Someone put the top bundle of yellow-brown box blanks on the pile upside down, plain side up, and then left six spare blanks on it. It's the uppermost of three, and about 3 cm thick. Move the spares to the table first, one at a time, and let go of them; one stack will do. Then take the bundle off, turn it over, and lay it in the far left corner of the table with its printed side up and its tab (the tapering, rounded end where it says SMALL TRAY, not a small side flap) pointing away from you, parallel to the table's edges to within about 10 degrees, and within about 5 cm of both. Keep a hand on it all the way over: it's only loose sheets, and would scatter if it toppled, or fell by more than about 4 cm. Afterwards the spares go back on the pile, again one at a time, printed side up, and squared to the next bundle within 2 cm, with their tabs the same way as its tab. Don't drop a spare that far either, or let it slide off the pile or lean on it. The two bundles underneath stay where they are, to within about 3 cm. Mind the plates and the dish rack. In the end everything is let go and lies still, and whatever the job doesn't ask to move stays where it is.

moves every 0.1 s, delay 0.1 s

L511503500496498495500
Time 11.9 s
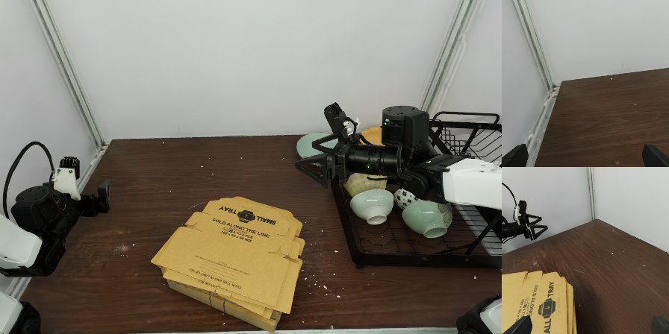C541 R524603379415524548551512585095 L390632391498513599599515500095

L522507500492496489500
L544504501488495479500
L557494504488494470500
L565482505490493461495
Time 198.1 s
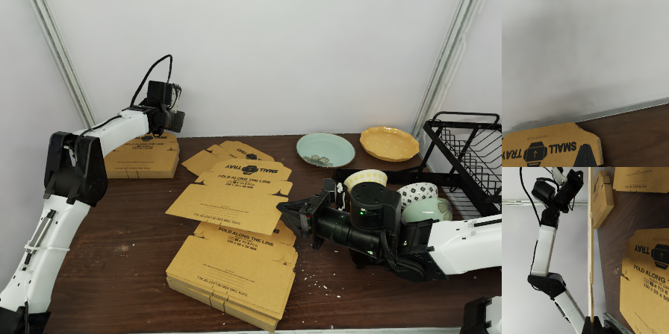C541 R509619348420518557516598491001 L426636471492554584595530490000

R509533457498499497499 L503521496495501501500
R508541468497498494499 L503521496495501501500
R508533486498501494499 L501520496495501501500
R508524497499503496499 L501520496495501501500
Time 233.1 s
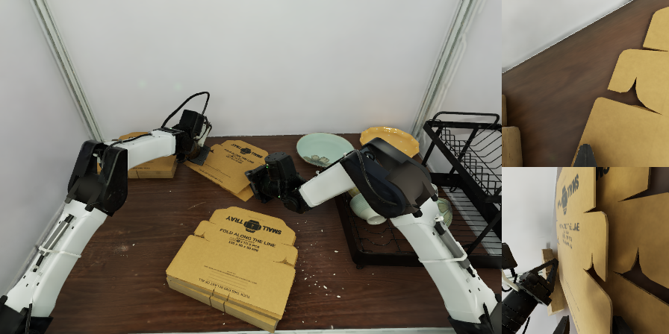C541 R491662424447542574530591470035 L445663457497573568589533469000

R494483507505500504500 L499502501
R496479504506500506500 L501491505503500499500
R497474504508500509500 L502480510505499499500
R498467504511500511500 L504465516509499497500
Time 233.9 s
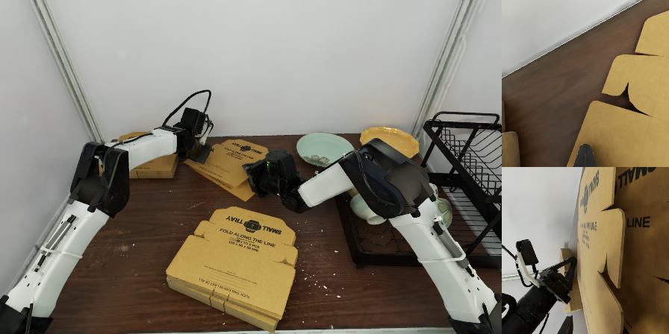C541 R490656425443530577522595478018 L447662458498573569589532468000

R506488498504501505481 L473408540527491492500
R505483499504501505492 L455420539524488494500
R506484498503501504500 L440431537520486495500
R508484495502500503500 L433436534517485496500
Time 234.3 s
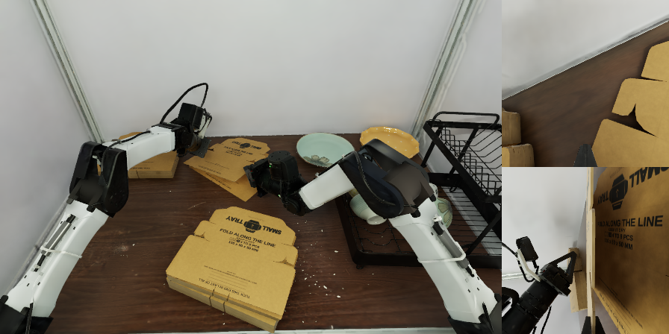C541 R490654425442526578518597481001 L443657463498568574591532473000

R511483491 L434440531516486497500
R510483492 L454441525516489498500
R509482495 L474440520516493498500
R506482498 L486440517516495498500
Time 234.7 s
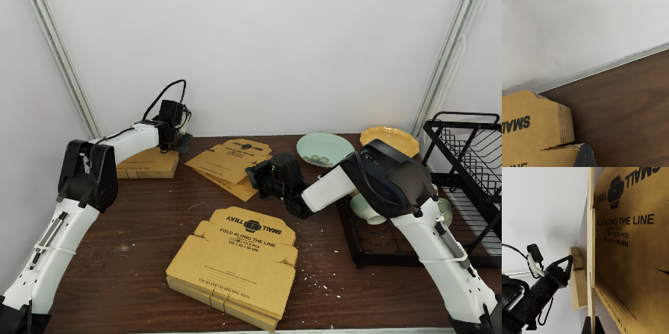C541 R491654423442525578517597482001 L429657467492567573593532481000

R506482499 L487441516516495498500
R506482499 L488441516516495498500
R506483499 L488441516516495498500
R505483500 L490443515515495498500
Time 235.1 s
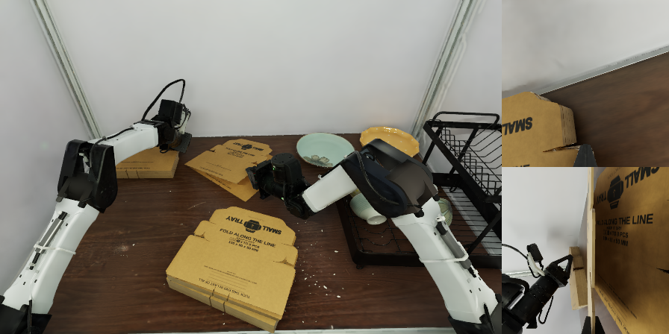C541 R492653423442526577518597481001 L429656468492566575593532482000

R503485501 L490446513513496498500
R501489501 L492456510511497498500
R500495500 L494472507507498499500
L496489504503499499500
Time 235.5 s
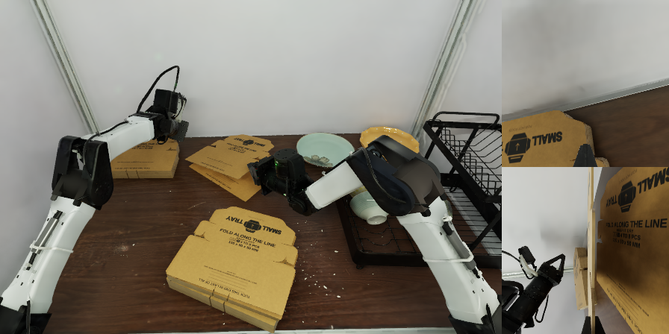C541 R493649423442523578516597483002 L427641471490556582594532489000

R500502500 L500506500
L502513498497501500500
L503513498
L503513498
L502512499
L502512499
L502512499
L502511499
L502511499
L502510499
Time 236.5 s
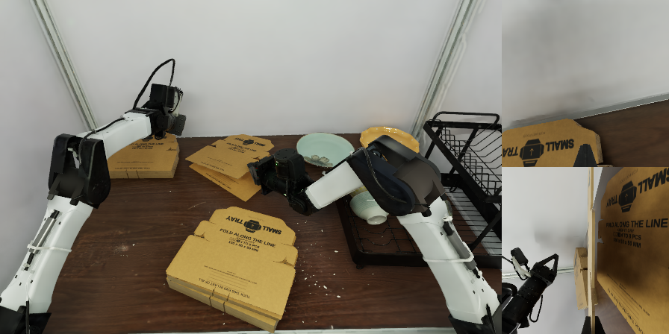C541 R493649423442523578516597483002 L426639471490556583594532490000

L502509499
L501506499
L501502500
hold
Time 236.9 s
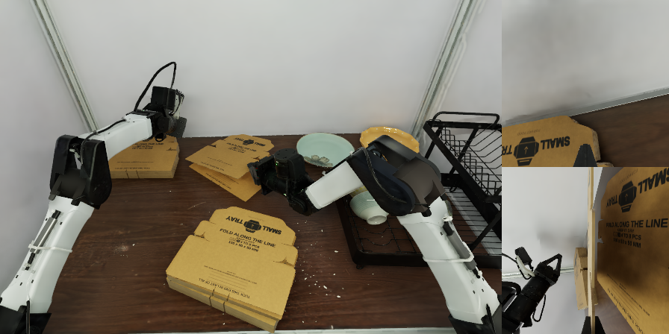C541 R493649423442523578516597483002 L427642471490557582594532489000

hold
R502490495499500499499
R505478489497499497499
R508451480498497498499
R510421474500495500499
R511406457505492503499
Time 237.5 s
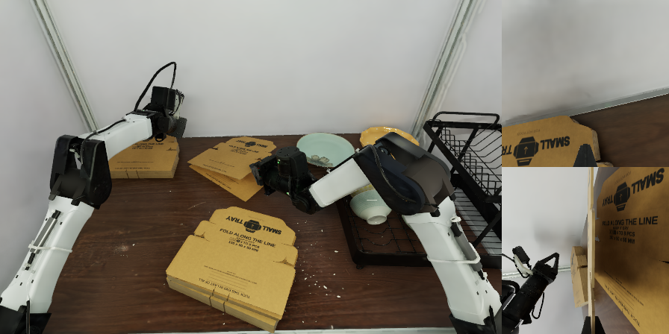C541 R495642419442527577518596480002 L427642471490557581594532489000

R512410442507489505499
R513453422503487501499
R511492412499486497499
R507517406496486494499
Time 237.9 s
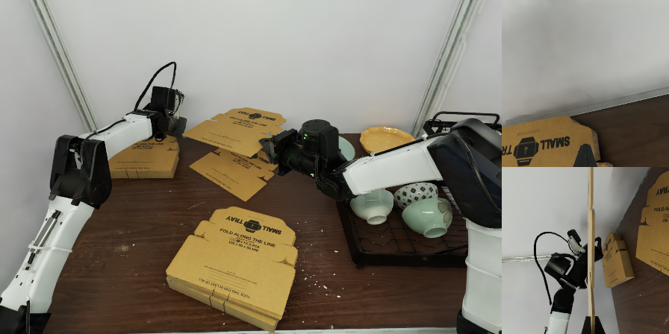C541 R502617401434517573513598488002 L427642471490557582594532489000

R507521406496487494499
R511512412498490496499
R515504416500493497499
R516498420502496500499
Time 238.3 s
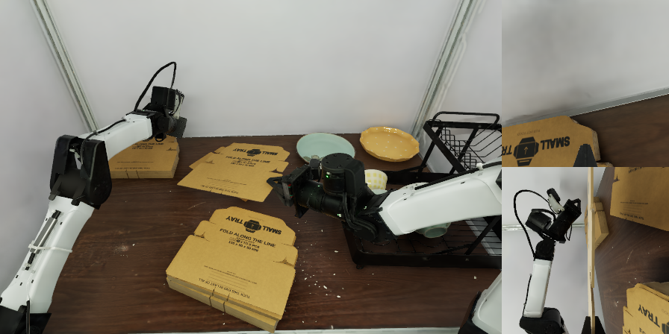C541 R506623371426525562520597485002 L427642471490557582594532489000

R516497423503498502499
R511504430502498502499
R507509436501497503499
R504520452500497499499
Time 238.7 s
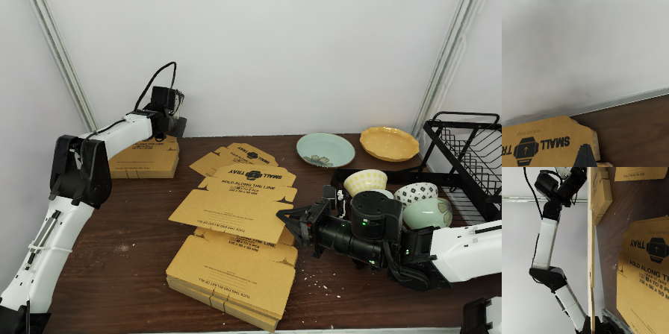C541 R508622345419520556517598490002 L427642471490557582594532489000

R504529463498497496499
R504522482499500496499
R503513493499501497499
R502506500
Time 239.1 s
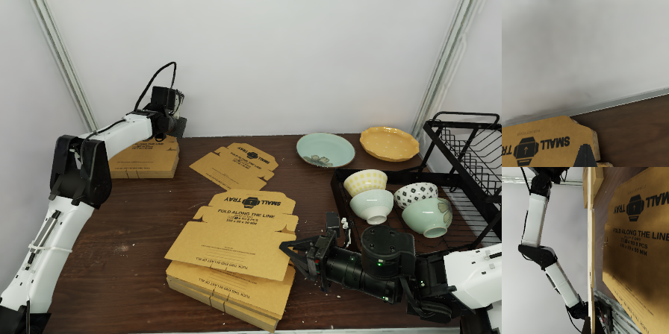C541 R509628336417523551520597490002 L427642471490557582594532489000

R501504501
R501505500
R501504500
R500504500
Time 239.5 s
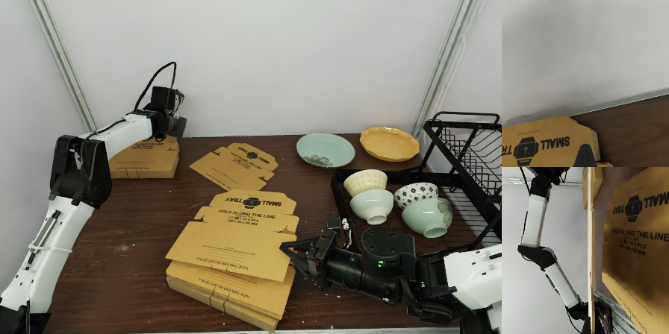C541 R509628336418523552520597490002 L427642471490557582594532489000

R500504499
R500505499
R500504499
R500504500
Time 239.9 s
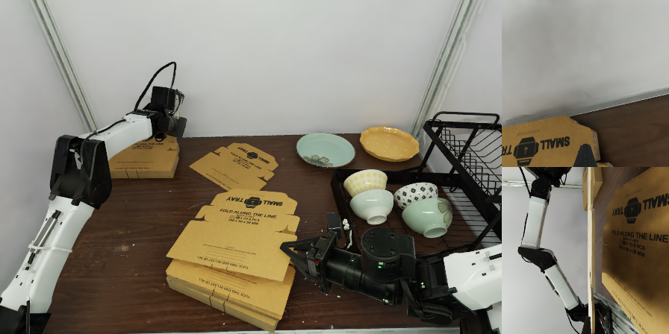C541 R509628336418523553521597490002 L427642471490557582594532489000

R500502500
R500502500
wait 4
R497502498501501503499
R495502496502501506499
R495508496501501505499
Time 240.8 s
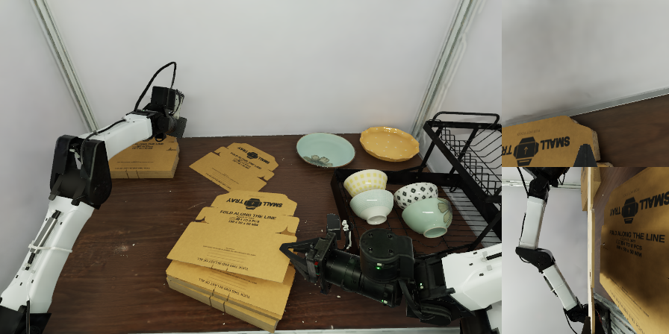C541 R509631335418524553521597490002 L427642471490557582594532489000

R496506497501500504499
R498504500501501503499
R499506500500501500499
R501513499498500493515
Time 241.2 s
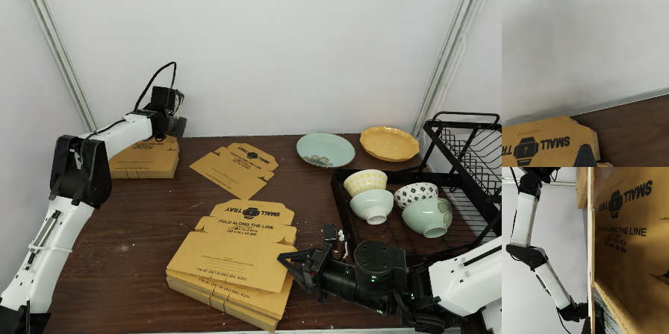C541 R508636334418525552522597489002 L427642471490557582594532489000

R503518499496500488515
R504522499493500482529
R503521499492500479517
R501514499492500479519
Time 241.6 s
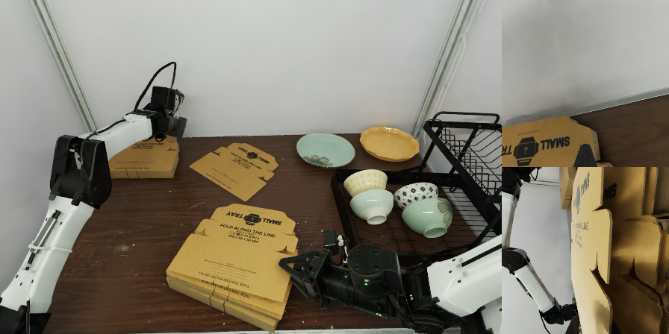C541 R510642334423538551535592485031 L427642471490557582594532489000

R502514499491500478509
R506517497490500477506
R508517497490500477500
R509514496490500478500
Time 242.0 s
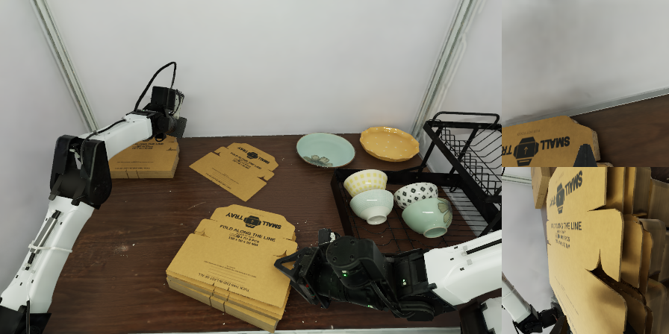C541 R509645334431554549551583479039 L427642471490557582594532489000

R511514495490499478500
R511512495491499481500
R511509495493499484500
R512505496495500489500
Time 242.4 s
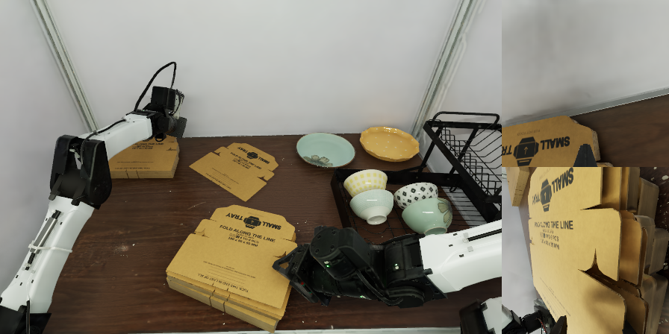C541 R510645333439565545561575475039 L427642471490557582594532489000

R514502496496501492500
R517499495497501495500
R520497494498501496500
R520489494499500500500
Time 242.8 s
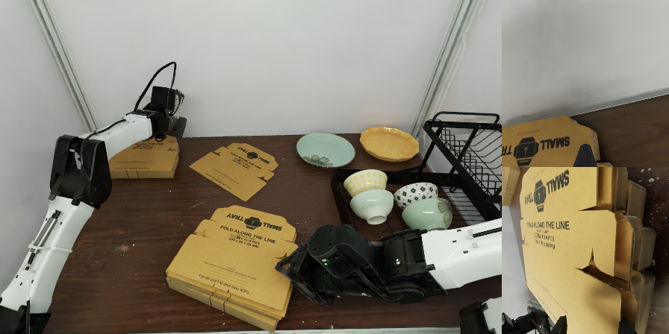C541 R512644332441568544564572473039 L427642471490557582594532489000

R519483494500500503500
R514487496
R510493497
R507502498499500497500
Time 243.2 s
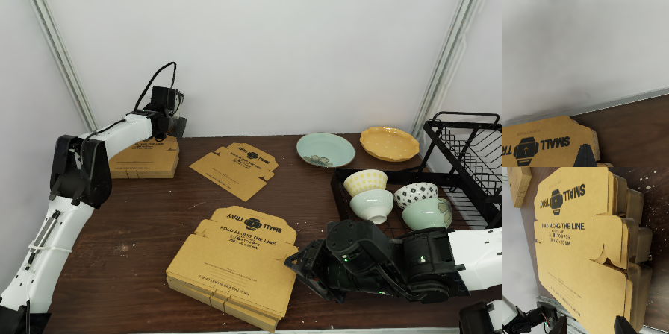C541 R515638331437563545559577475039 L427642471490557582594532489000

R507506498499500496500
R506505498499500496500
R505504498499500497500
R505504498
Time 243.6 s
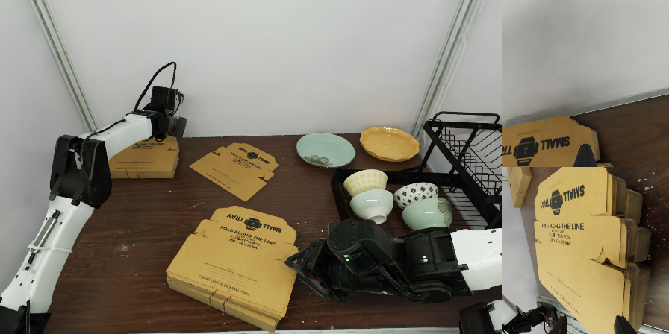C541 R516639331439565545561575474039 L427642471490557582594532489000

R503501499
hold
hold
R500498500
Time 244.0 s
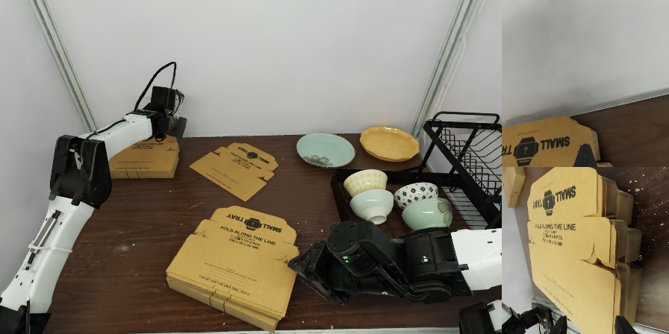C541 R517640331440567544562574474039 L427642471490557582594532489000

R499498500
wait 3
L515504492497505498500
L530509485495509496500
L550517472488519493500
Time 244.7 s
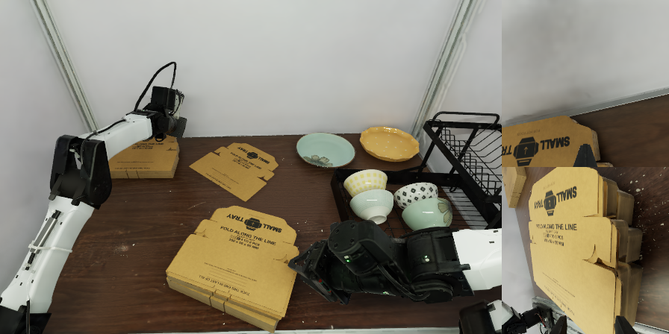C541 R517640331440566544562574474039 L427642471492557581594532487000

L567522459482527490500
L576512454481532488500
L576501452482532487500
L567490464490526488500
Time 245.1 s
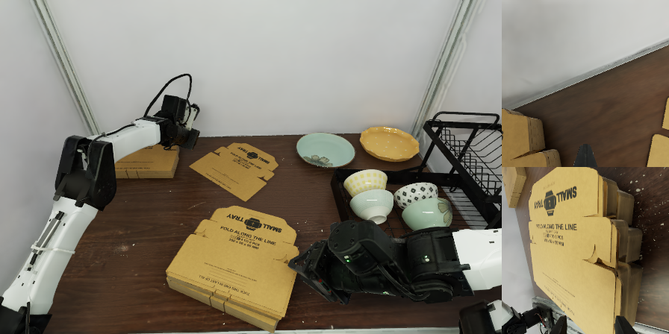C541 R517640331440566544562574474039 L445653462515569570590519462000

L559481476497519490500
L550489479500513493500
L543502477499510496500
L529514478497508498500
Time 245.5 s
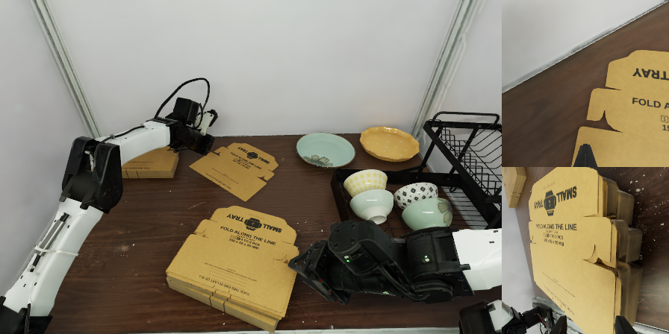C541 R517640331440566544562574474039 L460654456529570565585512449000

L516523479494505500500
L507516486496503499500
L503510492498502499500
L502511493498502499500
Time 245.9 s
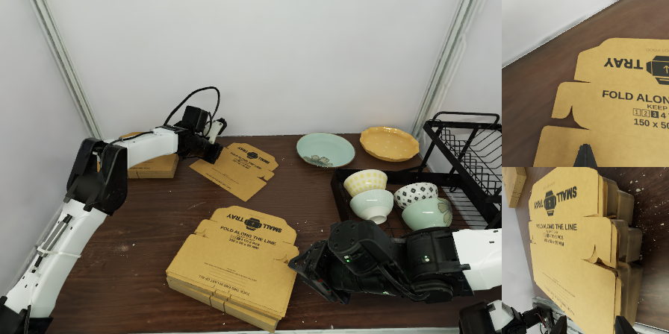C541 R517640331440566544562574474039 L464660453531572562583511446000

L501510493498502499500
L501510493498502499500
L501513491497502499500
L501512491497502499500
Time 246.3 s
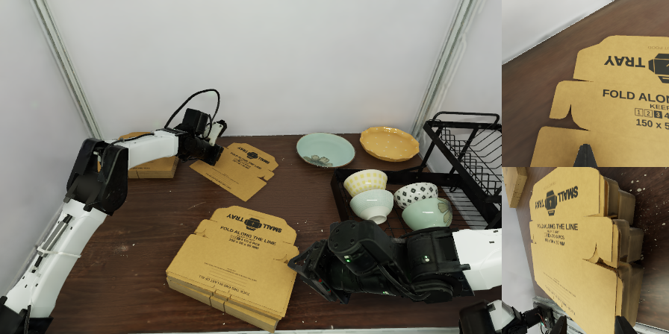C541 R517640331439566544562574474039 L464661453531572562583512446000

L501511491497502499500
L501509491497502499500
L501507492497502499500
L501506492497502499500
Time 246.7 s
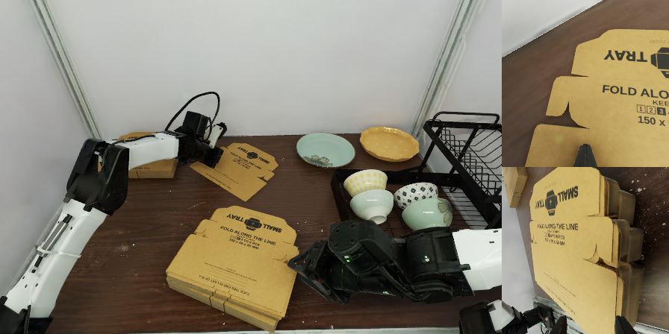C541 R517640331439566544562574474039 L464663452531572562583511446000

L501505492497502499500
L501505492497502499500
L501505492497502499500
L501504493497501500500
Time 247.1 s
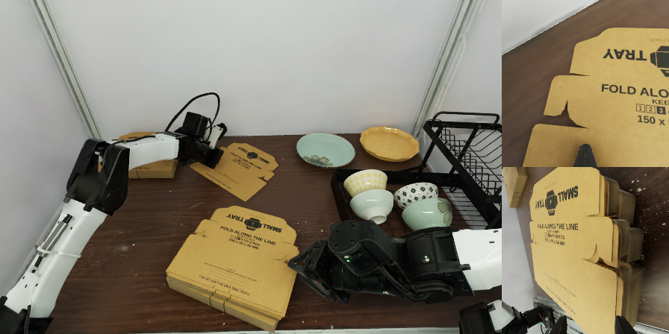C541 R517640331439566544562574474039 L464664452532572562583511445000

L500502493497501500500
L500502493496501500500
L499502493496501500500
L499502493496501501500
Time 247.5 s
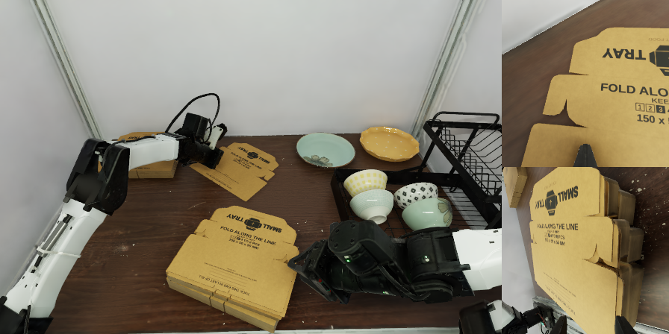C541 R517640331439566544562574474039 L464664452532571562583511445000

L499502493497501501500
L498502494497500501500
L498502496
L498502499
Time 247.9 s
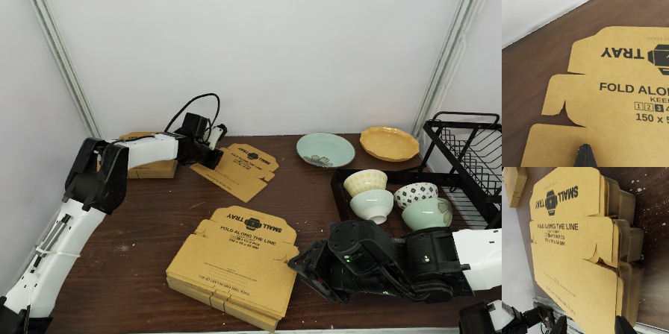C541 R517640331439566544562574474039 L464664451533572560582509444000

L498502500
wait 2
R503496509502492497500 L503499494501503500500
R506493518503485495500 L506497487502506500500
R509489540511471490500 L510497477502510501500
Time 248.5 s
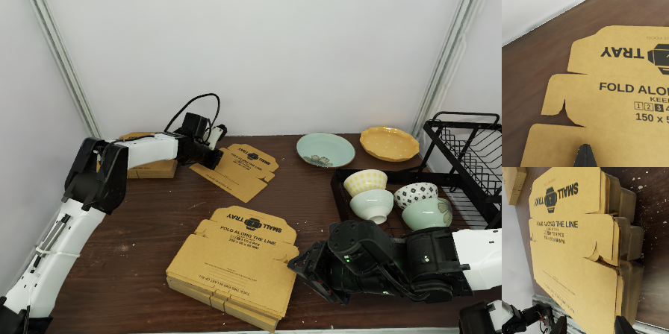C541 R517640332439567542564573476039 L464664449534573559582509443000

R511484556519460487500 L514497470502514501500
R507488562524449482508 L520497465503517501500
R503497560526441478508 L525498460503520500500
R501507554524441477513 L527498457502522500500
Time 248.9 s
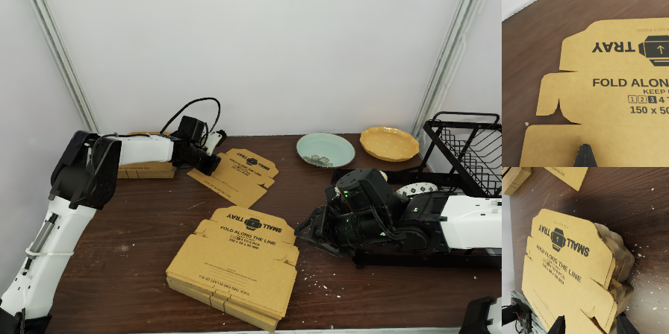C541 R523638355439571535577563507047 L464664439537575554576509435000

R503510553521443477508 L529499455502523500500
R505508553520446479512 L529500454502524500500
R507506551518448480507 L529501453501524500500
R509506548515450481512 L528502454501523500500
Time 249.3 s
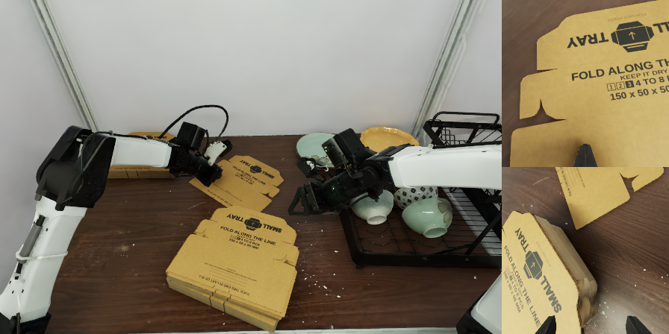C541 R522642377443580520575540553061 L469664426545577545563509423000

R511507547511451481508 L527503455500523501500
R507506558510458484514 L525503458500521501500
R503503568509464487510 L524503460500520501500
R495505583513475494509 L521503467500516500500
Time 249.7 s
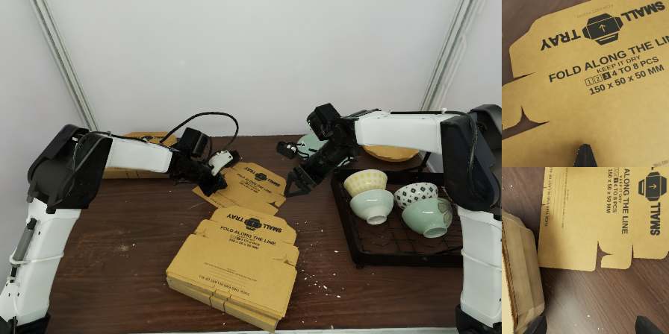C541 R520644401450586512553519582077 L474664416550579537549510413000

R490507594517484500500 L519503472499512500500
R496522567512491501500 L515503480500509499500
R502533541506495501500 L513503485500507499500
R509536507497497498500 L511503488500506499500
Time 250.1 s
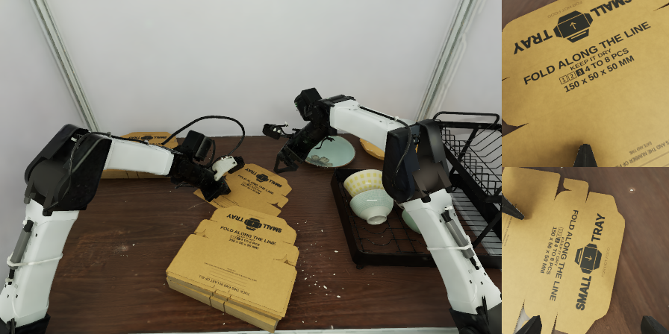C541 R516652426449584518543507590079 L476664411551579533544509411000

R508526498496498499500 L511503489500506498500
R507512498 L511503489500506498500
R506504499 L511503490500505498500
R506500500 L510503490500505498500
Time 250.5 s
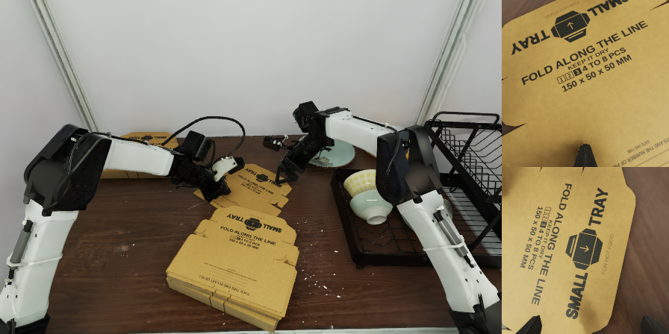C541 R517659425451586515542509590079 L476664411551579533543510410000

R505498501 L509503491499504499500
R506498501 L506503495499503499500
R506498500 L503503498
R506498500 L500503500
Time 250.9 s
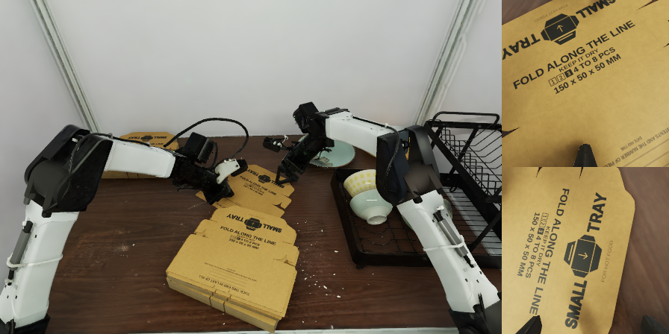C541 R517659425451586515542508590079 L478664408554579530539509408000

R504497500 L499503501
R502496499 L499503503
R499496498 L499502503
R498497498 L498502503
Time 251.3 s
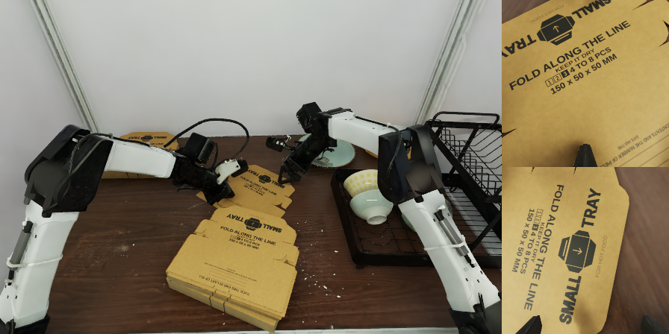C541 R519660426450585515542509590079 L479664408554579530539508408000

R498497498 L498502503
R499497498 L499502503
R499497499 L499502503
R499497499 L499502503
R499497499 L499502503
R499497499 L499502503
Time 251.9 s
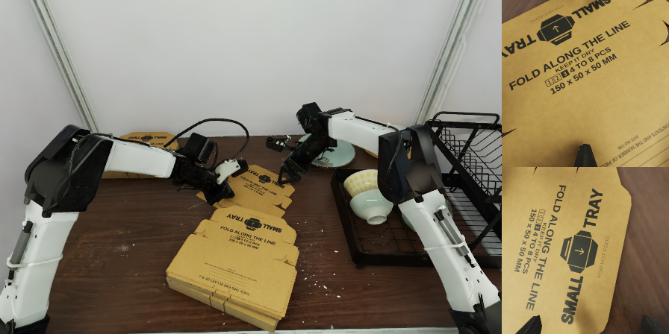C541 R519660425450585514542510590079 L479664408554579530539508408000

R499497500 L499502503
R500496501 L499502503
R500497501 L499502503
R500496501 L498503498498504500500
R499497501 L497504494496508499500
R500497501 L494504489493513498500
R500497501 L491505482489516497500
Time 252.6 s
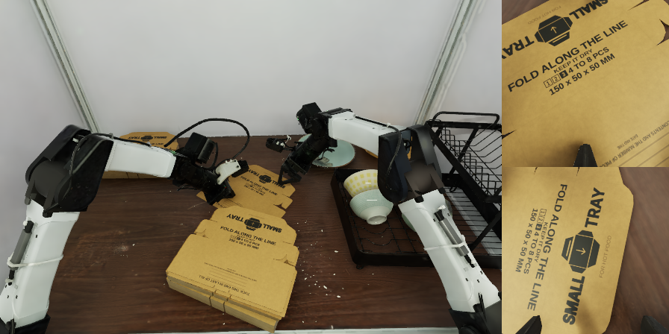C541 R519660425450585514542510590079 L479664408556578527534508406000

R500497501 L487505478487517497500
R500497501 L483504475486518498500
R500497501 L481504473485517499500
R500497501 L479504473485515500500
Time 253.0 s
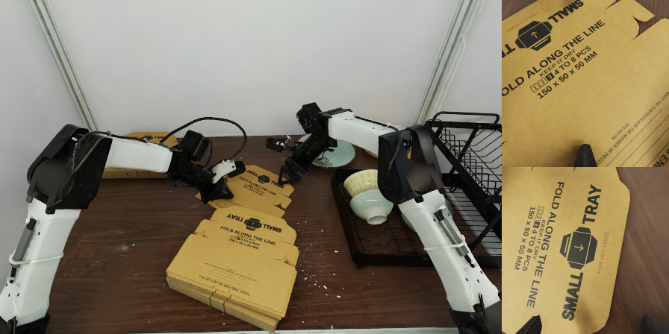C541 R519660425450585514542510590079 L477664406563577513519501402000

R500497501 L481504476486513501500
R500497501 L482504478486511502500
R500497501 L489505482487509503500
R500497501 L494505483488508503500
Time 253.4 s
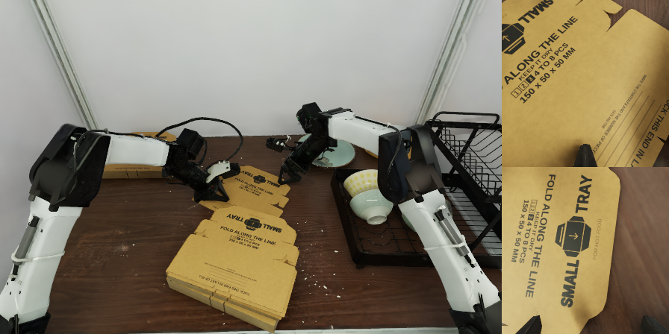C541 R519659425450585514542510590079 L475664404564577501508494400000

L502505482490507503500
L509505481491507503500
L516504481493506503500
L524504480494506502500
